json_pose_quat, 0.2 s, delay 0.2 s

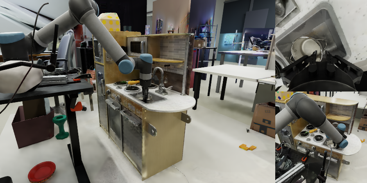R 686 -250 64, 5 13 -99, -42 -90 -14, 32. Camera 150 -1117 437, 46 84 -30, 87 -48 0
{"arm": {"position": [0.686, -0.250, 0.064], "rotation": [0.068, -0.974, 0.216, -0.012], "gripper": 0.032}}

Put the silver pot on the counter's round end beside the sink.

{"arm": {"position": [0.686, -0.250, 0.059], "rotation": [0.067, -0.974, 0.216, -0.013]}}
